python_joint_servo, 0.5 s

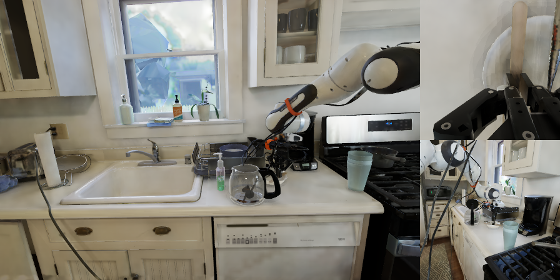R joints 3 42 -11 -87 12 127 62, 704 -60 45, -1 5 -100, 96 28 0, 13. Camera 49 677 453, 85 -47 -23, -49 -87 -4
arm.servo_j([0.059, 0.727, -0.199, -1.519, 0.214, 2.215, 1.075])
arm.gripper.move(0.013)

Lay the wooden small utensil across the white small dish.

arm.servo_j([0.056, 0.738, -0.200, -1.495, 0.193, 2.202, 1.078])
arm.gripper.move(0.029)
